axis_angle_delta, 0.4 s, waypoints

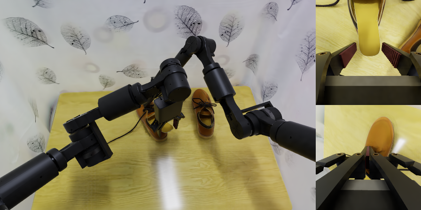R 524 55 80, -9 49 -87, 47 -75 -47, 0. L 373 -29 107, -3 -1 -100, 45 -89 0, 67. Camera -5 27 892, 54 -2 -84, -5 -100 0

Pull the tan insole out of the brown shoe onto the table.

right position: 0.1 0.1 -0.1; rotation: 0.80 0.02 -0.60 0.3
left position: 0.3 0.3 0.0; rotation: 0.50 -0.87 -0.01 0.3; gripper: 7.0
